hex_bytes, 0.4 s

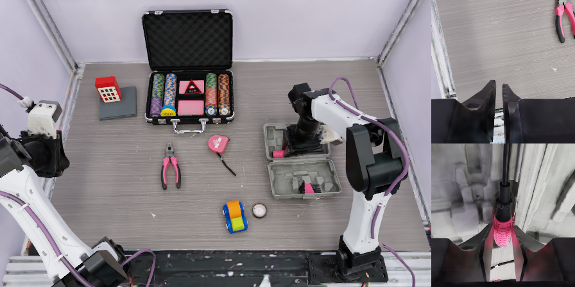R 199 931 500, 1 100 -2, 11 -2 -99, 21. L -372 697 357, 10 75 65, 99 0 -15, 10. Camera 971, -2 87 49, 100 2 0

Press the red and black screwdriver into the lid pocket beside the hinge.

81E82989B7CD8267F5E39800800800800800800E58
